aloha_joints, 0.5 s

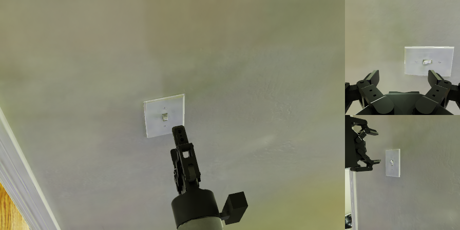R joints -216 -71 125 -243 -46 97, 605 -68 387, 98 14 12, 12 2 -99, 85. Camera 153 -16 1093, 59 -6 -81, -9 -100 0
[-3.778, -1.246, 2.180, -4.242, -0.804, 1.690, 1.00]

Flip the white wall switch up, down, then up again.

done
